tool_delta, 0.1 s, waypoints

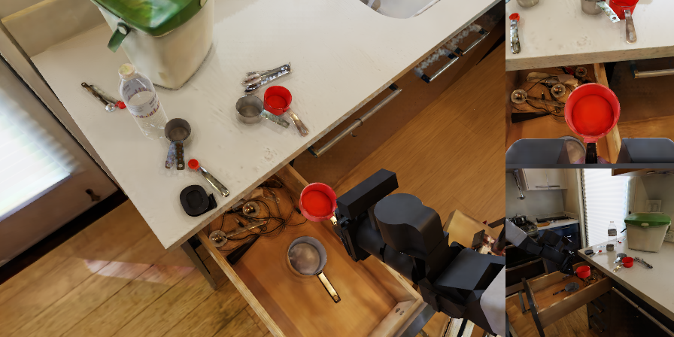R 174 594 175, -41 66 63, 83 -1 55, 12. Camera 615, 1 89 45, 100 -1 0

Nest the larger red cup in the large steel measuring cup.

R469475483498498503488
